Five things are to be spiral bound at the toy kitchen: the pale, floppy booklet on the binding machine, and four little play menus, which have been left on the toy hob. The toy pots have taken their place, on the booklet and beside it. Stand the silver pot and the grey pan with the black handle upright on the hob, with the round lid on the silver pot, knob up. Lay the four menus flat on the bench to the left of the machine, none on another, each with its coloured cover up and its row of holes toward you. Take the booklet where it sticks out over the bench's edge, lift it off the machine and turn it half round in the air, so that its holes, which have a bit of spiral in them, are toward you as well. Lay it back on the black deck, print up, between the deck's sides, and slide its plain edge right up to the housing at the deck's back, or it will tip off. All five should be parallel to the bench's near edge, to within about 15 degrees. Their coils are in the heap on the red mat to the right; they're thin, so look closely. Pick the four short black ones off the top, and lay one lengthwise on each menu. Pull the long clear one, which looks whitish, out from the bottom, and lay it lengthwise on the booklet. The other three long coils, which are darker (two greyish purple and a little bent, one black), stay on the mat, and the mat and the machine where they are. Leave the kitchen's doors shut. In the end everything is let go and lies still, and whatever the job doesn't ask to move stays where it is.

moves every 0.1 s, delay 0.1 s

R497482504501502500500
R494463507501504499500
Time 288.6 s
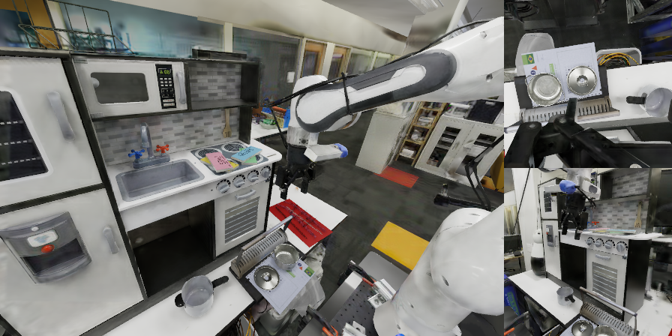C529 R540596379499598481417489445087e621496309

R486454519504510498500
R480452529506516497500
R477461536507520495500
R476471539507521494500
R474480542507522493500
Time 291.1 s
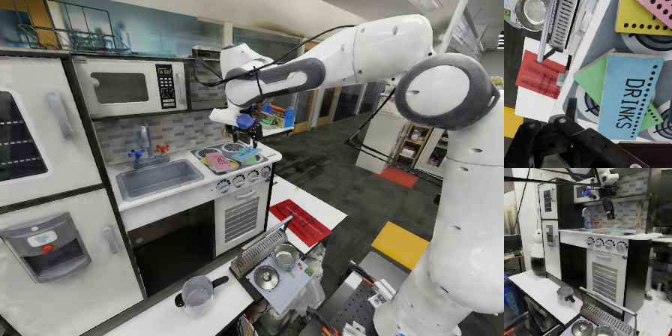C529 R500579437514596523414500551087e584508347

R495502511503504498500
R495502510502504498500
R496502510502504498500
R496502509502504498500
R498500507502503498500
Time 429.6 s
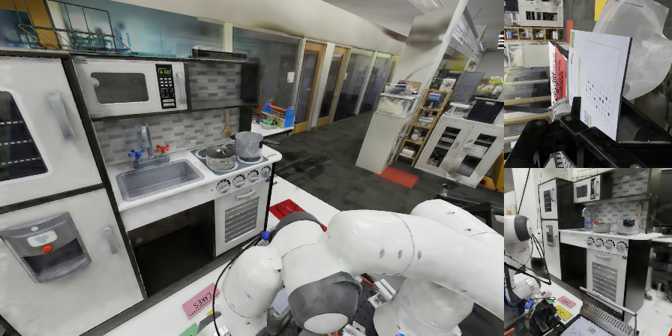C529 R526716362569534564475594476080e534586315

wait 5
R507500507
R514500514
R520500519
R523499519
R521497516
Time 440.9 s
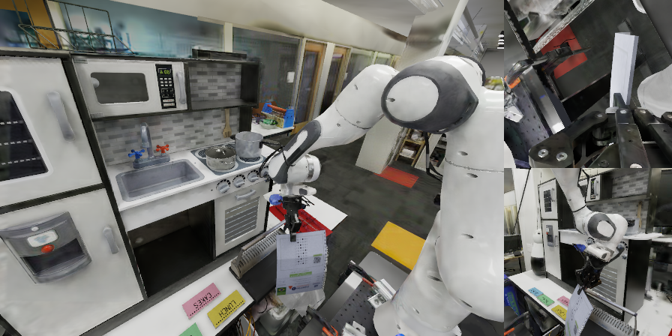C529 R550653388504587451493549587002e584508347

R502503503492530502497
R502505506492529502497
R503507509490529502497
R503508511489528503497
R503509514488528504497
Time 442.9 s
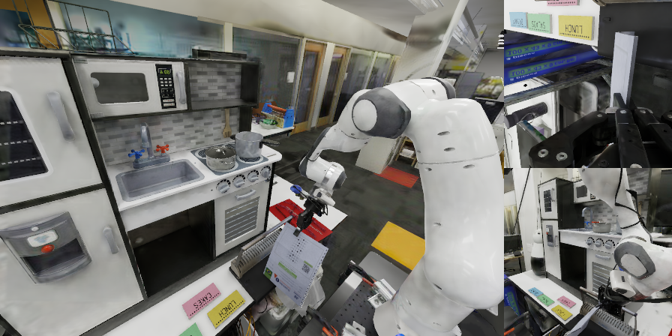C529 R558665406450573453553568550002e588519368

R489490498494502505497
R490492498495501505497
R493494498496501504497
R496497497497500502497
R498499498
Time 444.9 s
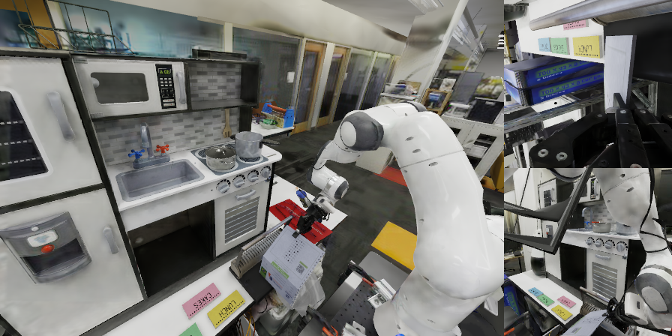C529 R560675413434558451548582531002e592535383

R505551520498501507497
R503541516499500505497
R504543516500500506497
R504544516500499506497
R504543515500498506497
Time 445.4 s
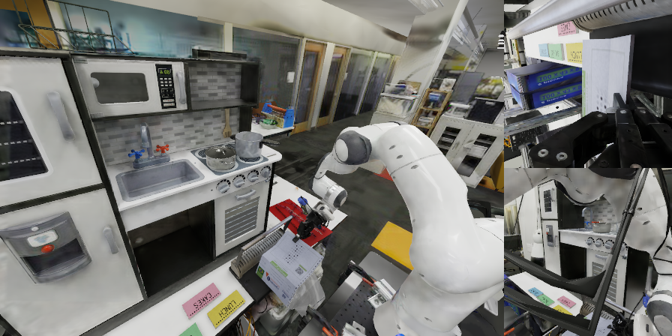C529 R563690419430551451544586526002e596552392

R504545514499498506497
R505543513499497505497
R504539511500497505497
R504531509500496503497
R503526507500496503497
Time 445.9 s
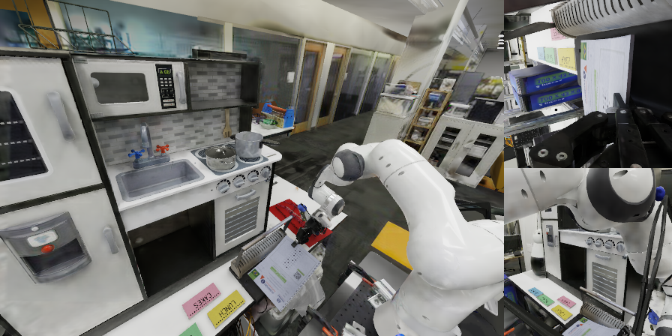C529 R564703423427546450539589524002e600569397

R503521506501496502497
R503519504500496501497
R504517502500496500497
R504516502500496500497
R504515501500497500497
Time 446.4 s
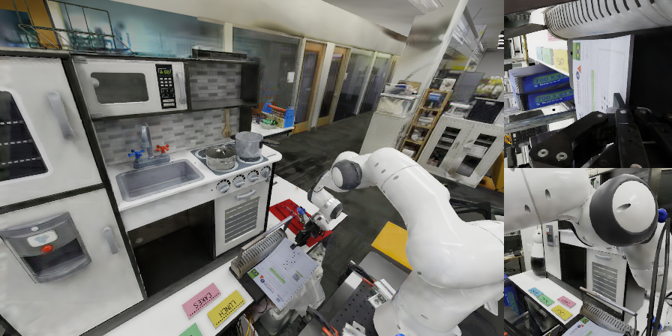C529 R564710425426544449536590525002e602578398

R504515501499497500497
R504514500499497499497
R504512500499497499497
R504509499500497499497
R504507499
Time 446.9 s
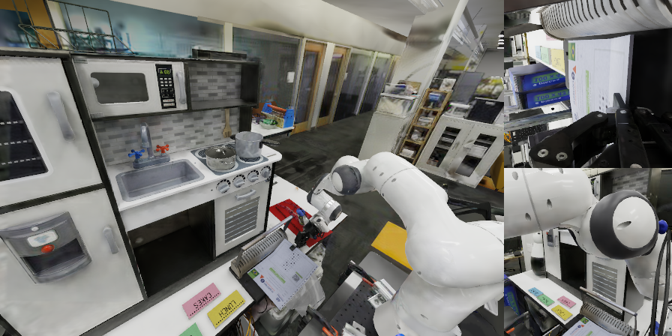C529 R564713426426543448535590525002e603583398

R504505498
R504505498
R504504498
R504504498
R504504497
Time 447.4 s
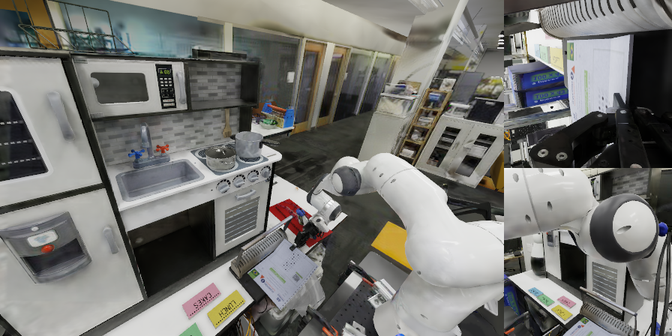C529 R564713426427543447535590526002e604584398

R503503498
R501502498
R501501499
R500501500
hold
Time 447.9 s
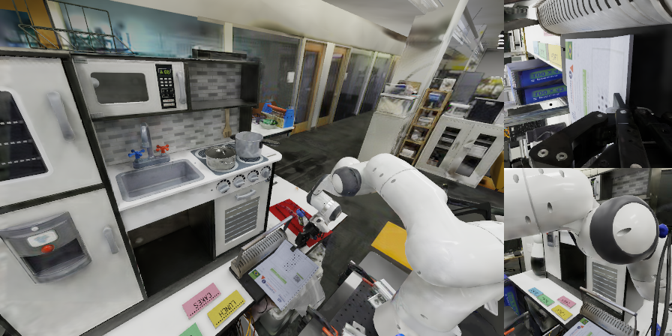C529 R565714426428543446535590526002e604584398

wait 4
R500501500500501499519
R500501500500501499519
R500501500500500499518
R499500500500500500509
hold
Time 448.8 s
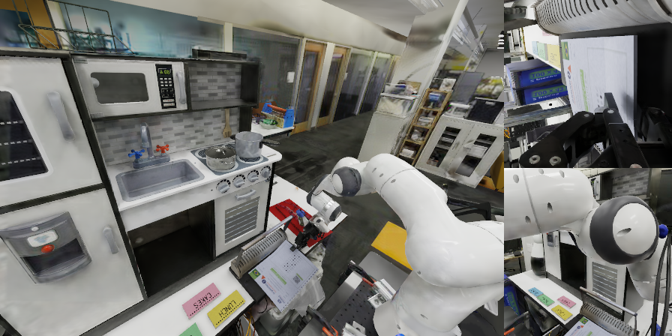C529 R565714426428544446536590525021e604585398

hold
hold
hold
hold
hold
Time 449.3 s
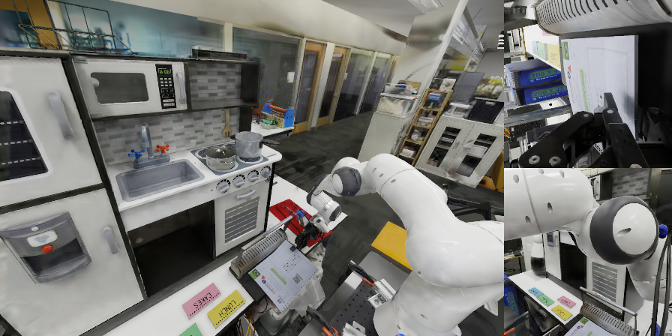C529 R565714426428544446536590525021e604585398

hold
R511497510501500499500
R522495520
R526495523502500498500
R536492517504499494500
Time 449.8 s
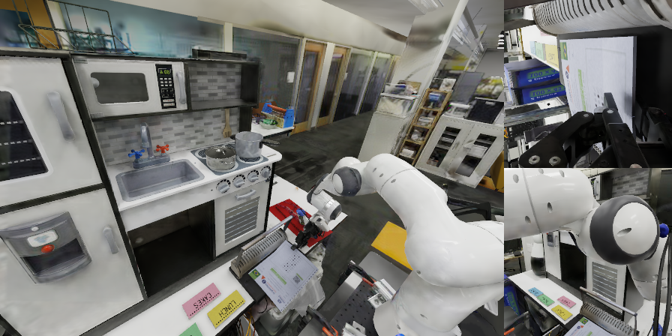C529 R568714428429546446537589527021e605584398

R543490507506498490500
R535490500506498491500
R528487483508497488500
R523486466510496486500
R517486462509495487500
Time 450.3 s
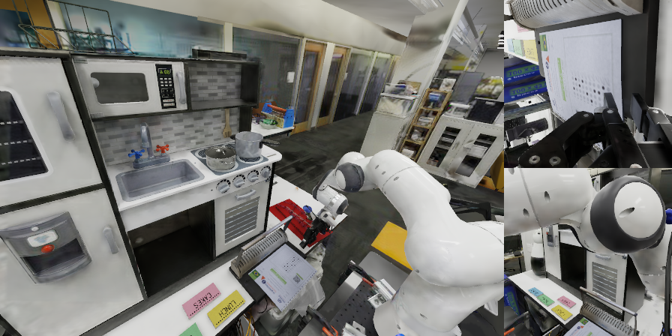C529 R580714432435557450547582532021e605578398

R513484452508494486500
R512484448508495485500
R513486447508496486500
R510487444507496486500
R508488444507497487500
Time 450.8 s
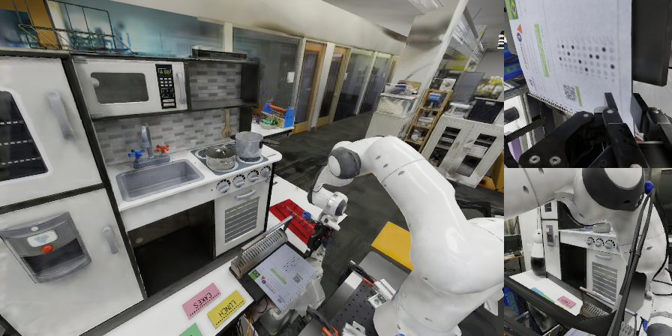C529 R584714420450572451559569541021e594564395

R506490444507498487500
R505489457506499491500
R504490457505499491500
R503491457505499490500
R503493453505499489500
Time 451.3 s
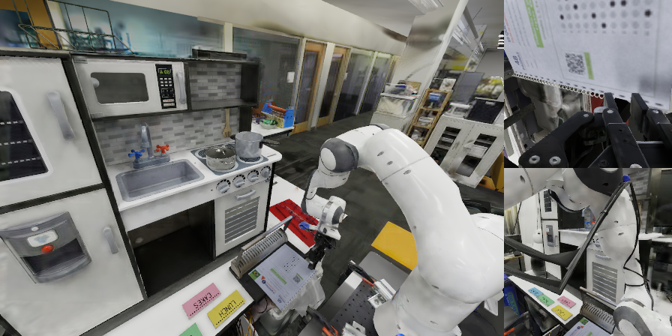C529 R584715402466581453568556547021e583554388

R501493461504499491500
R499496460504499491500e475484478
R498499460504500490500
R497502456505500488500
R498500465504501491500
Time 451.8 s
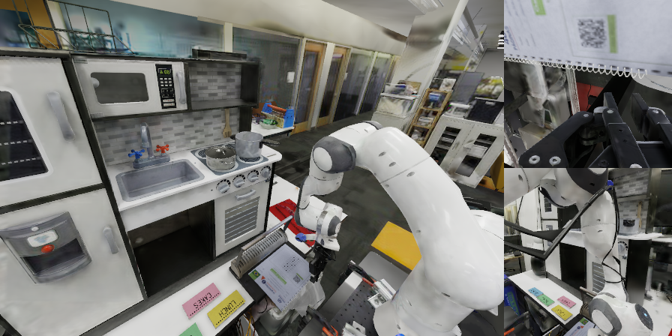C529 R583717386481587455573543552021e572551382

R494507470503501492500
R490514476504501494500
R488521479504501495500
R492521482503501496500
R491518493502501496500
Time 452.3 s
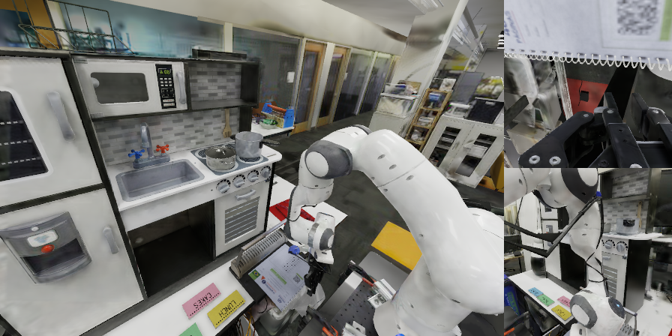C529 R578721376488590458576535555021e565552377

R490513505502502497500
R488510513502502498500
R489507514
R492505511
R495505508
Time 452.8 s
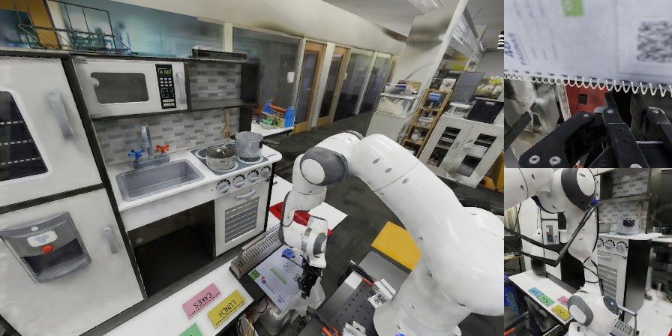C529 R572726376490591459577533555021e561556375

R498504506
R498504506
R497503507
R497503507
R499502505
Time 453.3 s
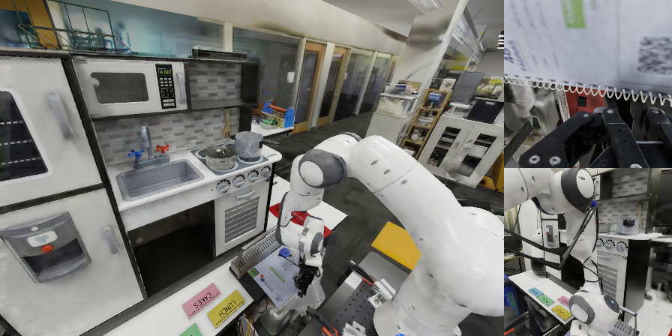C529 R570727378491591460577532555021e560558375

R501501504
R502501503
R502500503
R502500503
R502499503
R502499502
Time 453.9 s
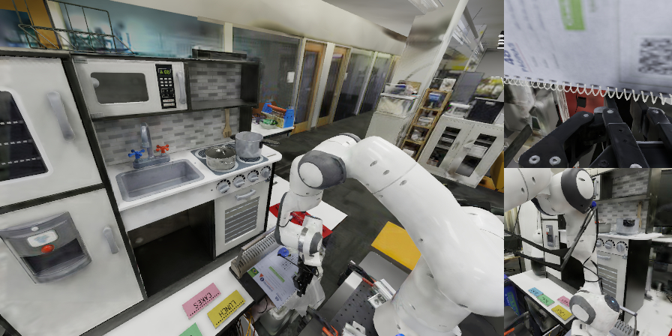C529 R569727379491591460577531555021e560558374

hold
hold
hold
hold
hold
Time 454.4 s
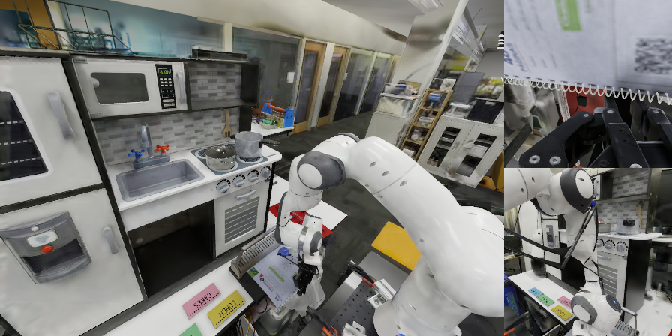C529 R570727380491591460578532555021e559558374

R507484496501499500505
R515467493501498501505
R526456503503494503500
R534448512504489506500
R535452521504487509500
R534459524504486510500
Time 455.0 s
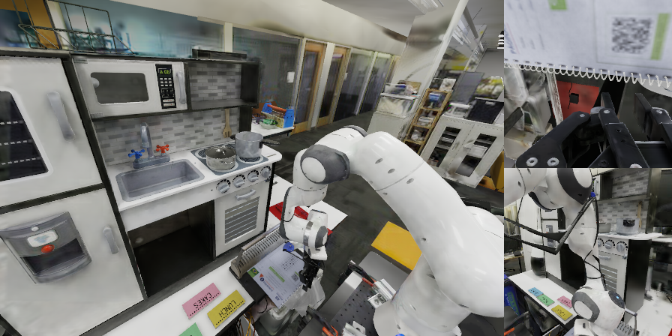C529 R577720383493592462574530560027e562552373

R531467526503486511500
R529473527503485511500
R526477528503485510500
R524480530504485510500
R521483534504484511500
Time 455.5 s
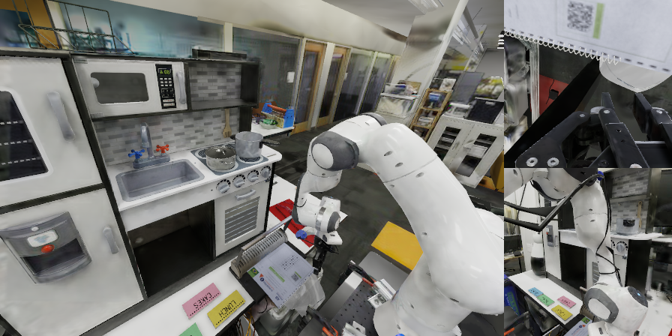C529 R588711395492593465562532572027e569545376

R519485536504484511500
R517487539504484511500
R515488541505484510500
R513490542505483510500
R511492543505483509500
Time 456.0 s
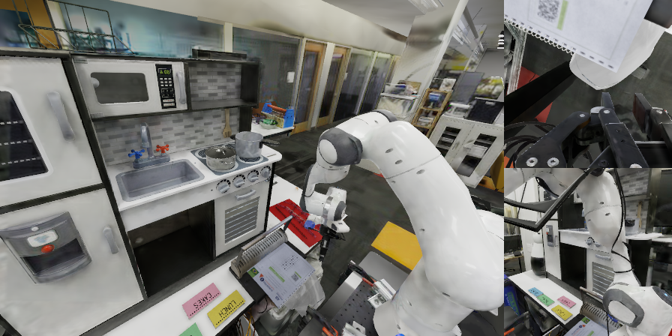C529 R598706411490595469542532585027e576543381

R509494543504482509500
R509496544504482508500
R509499545504482507500
R509501545504482507500
R509502546504481507500
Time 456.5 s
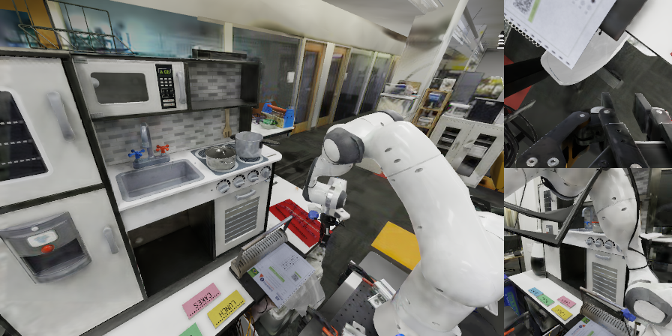C529 R601703427489595472524530592027e581544384

R509503546504481507500
R509503547505481507500
R508503548505481507500
R507504548505481507500
R506504549505481507500
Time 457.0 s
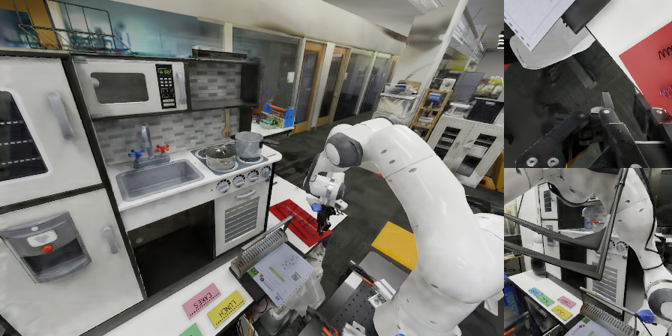C529 R605701447489597476500524597027e586549388

R506505549505481507500
R506505550505481507500
R505506550505481508500
R504506550505481508500
R504508550505480508500
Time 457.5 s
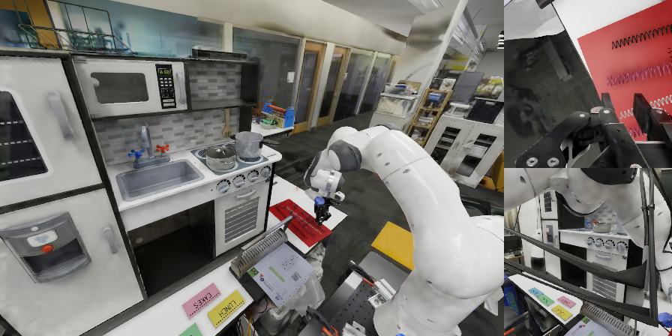C529 R608700464490597480477517596027e592556392

R504508550506480508500
R503511550506480508500
R503513550506480508500
R504520547506481508500
R504525542506482508500
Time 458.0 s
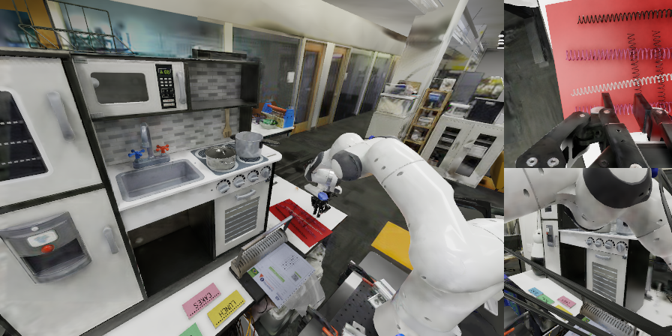C529 R610701481488598484455509589027e599567396

R503523531505486507500
R501525518504490506500
R499524509503493505500
R498522504502495505500
R498518503502496504500
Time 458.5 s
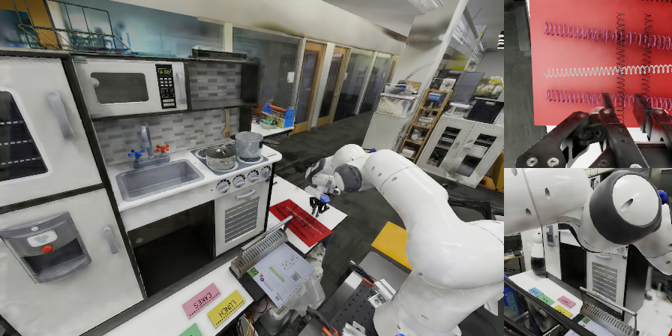C529 R612709488487598486444504583027e604579398

R499515503502497504500
R499513504503497504500
R500512504503498504500
R500511504503498504500
R500512505503498504500
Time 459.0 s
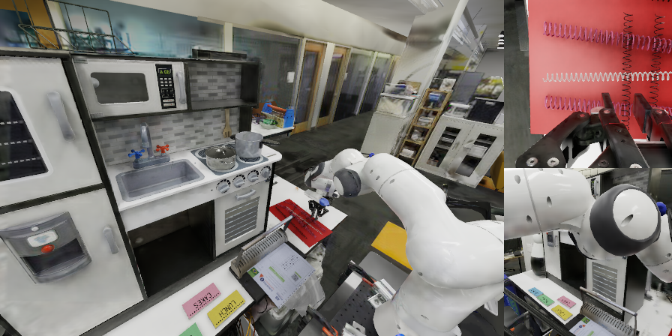C529 R611714487487598485443505582027e605583398

R500510506504498504500
R500507506504498504500
R500505507504498504500
R500503507503499504500
R500503507503499504500
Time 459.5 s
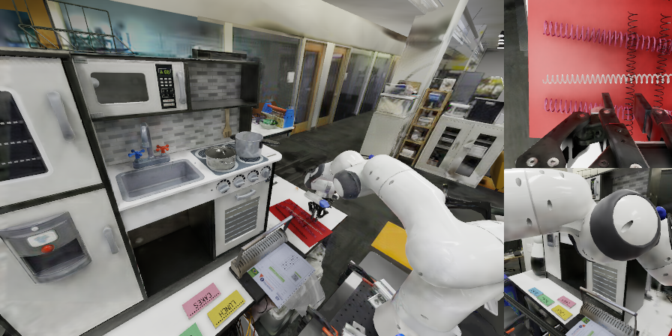C529 R611716486486598485442505581027e605585398

R500503507503499504500
R501503506503499503500
R501502504502499502500
R499501502
R498500501
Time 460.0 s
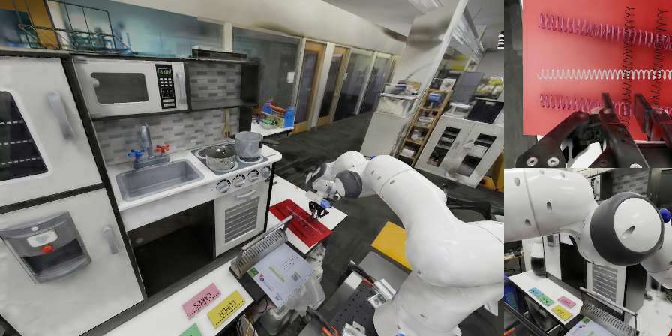C529 R612716488484598487441501581027e607586398

R497500500
hold
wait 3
R499502500
R498504500
R497506501
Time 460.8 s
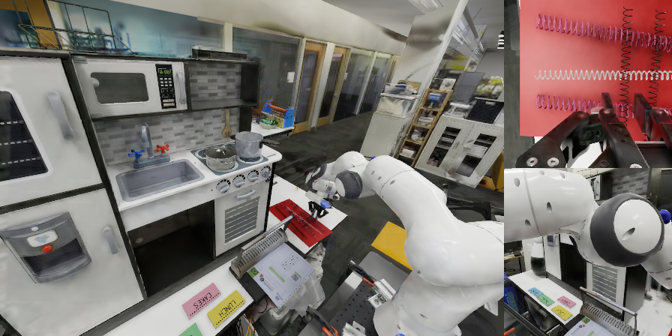C529 R611717488483598487441500581027e607586398

R496507501
R496507502
R496507502
R496507502
R497508501
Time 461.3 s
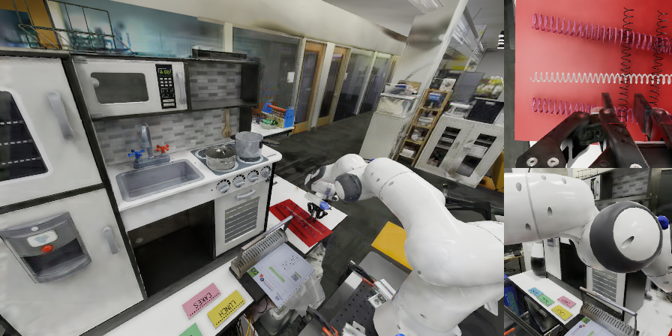C529 R610719488484598487440500580027e607589398

R497508501
R497508501
R498507501
R498507501500503500500
R499505501500503500500
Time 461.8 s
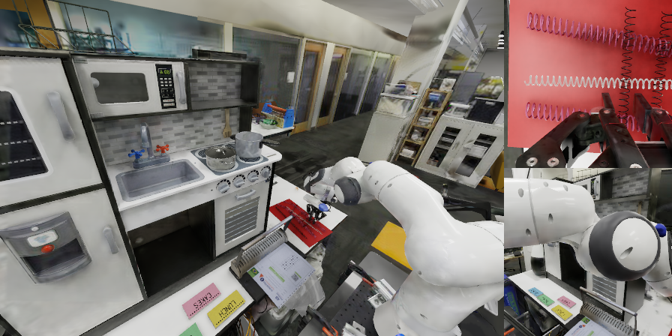C529 R609722488484598487439500579027e607592397

R499502501500504500500
R499500502500504500500
R499499502500504500500e505501500
R499499502499504500500
R500499501499503500500
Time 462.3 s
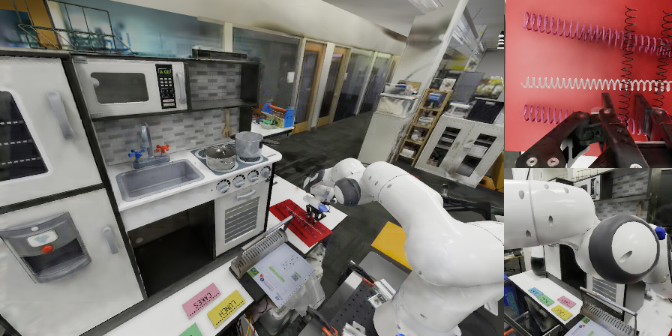C529 R609723488484598488439500579027e607593397

R503499501
R503499500
R502500499
hold
R500500498
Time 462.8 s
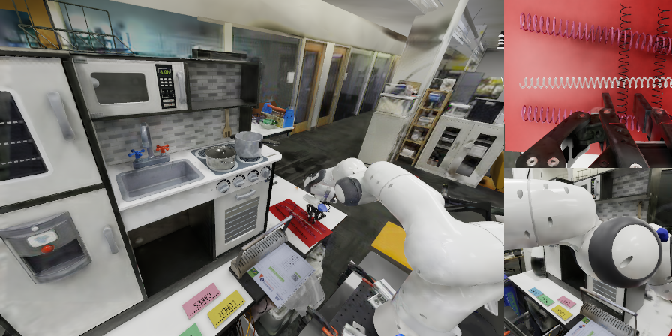C529 R609723489483598488441500581027e609593397

hold
hold
hold
R500500498499500500473
R500500499499500500473
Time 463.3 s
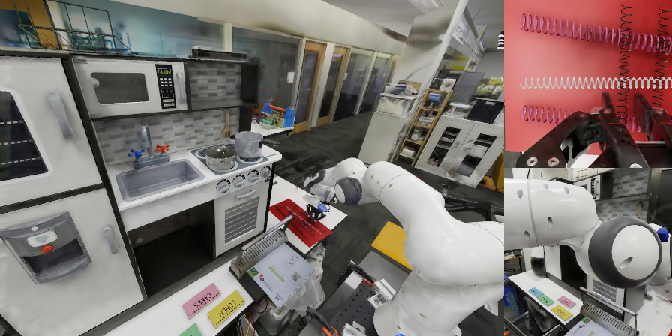C529 R609723488483598488441500581025e609593397

R500500499500500500475
R500500500500500500485
R500500500500500500490
R500500500500500500490
R500500500500500500490
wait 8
R498478493
R496456486
R496457485
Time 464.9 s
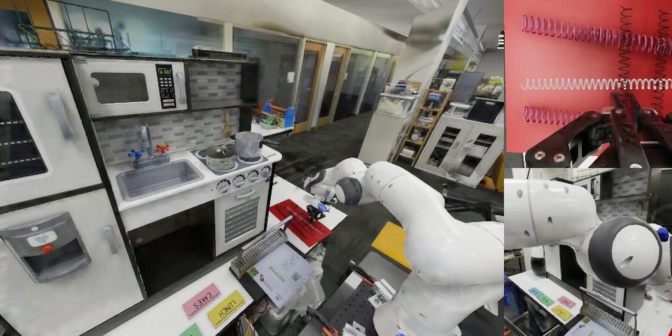C529 R609722488483598487442501581009e608592397

R496464485
R497477485
R500490486
R501496488
R500497491
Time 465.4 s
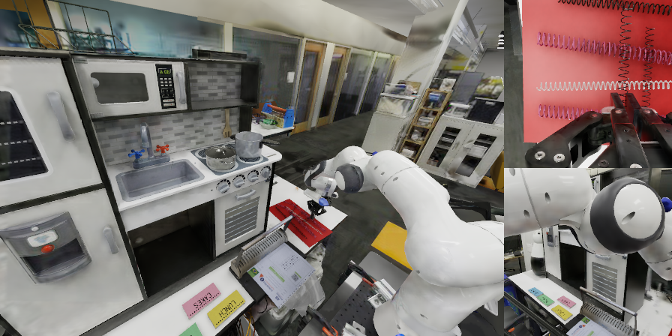C529 R608713487483598487442501582009e606580398

R499498490
R500501488
R503505487
R505507489
R504506493
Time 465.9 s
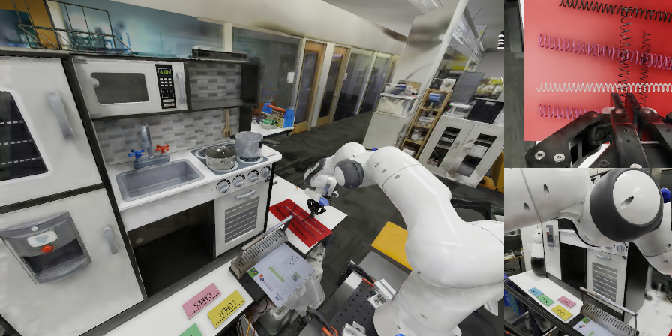C529 R607710486483598488441499581009e604576398

R502503498
hold
R499500503
R499500503
R499500502
R499500502
R499500502
R500501502
R500501502
hold
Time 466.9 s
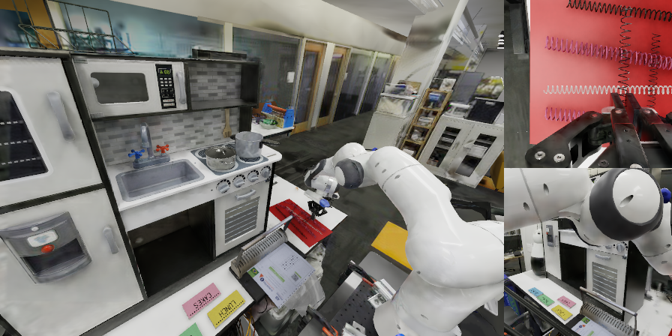C529 R608712484483598487441500581009e604575398

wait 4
R497496487498501500490
R493490474
R489484460497501499490
R490481462
R489479455497500499490
R489479450
R490481444497500500490
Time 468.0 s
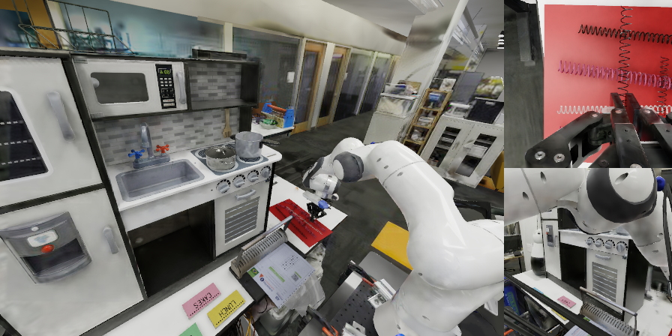C529 R604710476484598485442503582009e600568397

R492483451
R490484449
R488484447498499500490
R485485442
R486486451
